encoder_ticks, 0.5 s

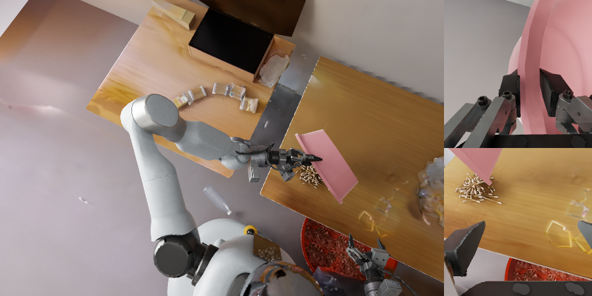R joints -120 72 73 135 24 -29 -34, 291 -338 196, 77 21 -60, 27 -96 0, 98. L joints 135 52 -62 -116 -4 -6 -43, 439 -62 321, 38 -92 -10, -27 -1 -96, 22. Camera 109 138 1314, 22 11 -97, 44 -90 -1
682,2862,2875,3589,2324,1717,1657,98,3579,2635,1339,731,2004,1981,1557,22

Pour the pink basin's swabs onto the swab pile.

682,2862,2875,3589,2324,1717,1657,98,3372,2512,1400,595,1804,1999,1759,0
